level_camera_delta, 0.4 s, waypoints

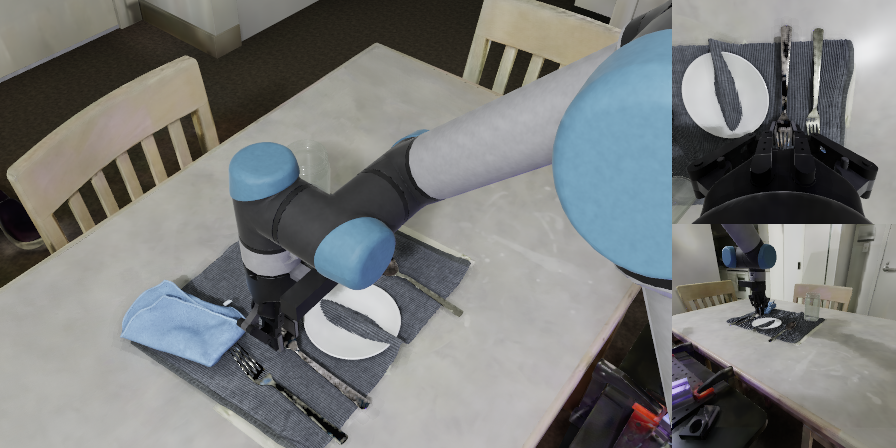R -72 762 549, 2 100 -2, -64 0 -77, 21. Camera 803, 0 71 71, 100 0 0

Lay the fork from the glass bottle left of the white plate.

R500509500500500500479
